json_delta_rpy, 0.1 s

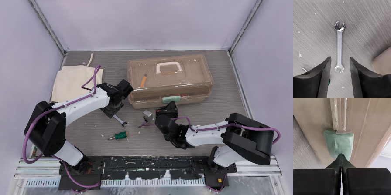R 274 -121 123, 96 7 -29, 29 3 96, 0. L 259 177 79, 34 37 -87, 77 -64 3, 40. Camera -112 -5 864, 49 1 -87, -1 -100 -1

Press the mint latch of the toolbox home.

{"right": {"position": {"x": -7.7, "y": -1.6, "z": 0.5}, "rotation": {"roll": -0.1, "pitch": -0.2, "yaw": -0.1}}, "left": {"position": {"x": -1.0, "y": 0.9, "z": -9.6}, "rotation": {"roll": 0.2, "pitch": 0.3, "yaw": 0.0}, "grip": 0.44}}
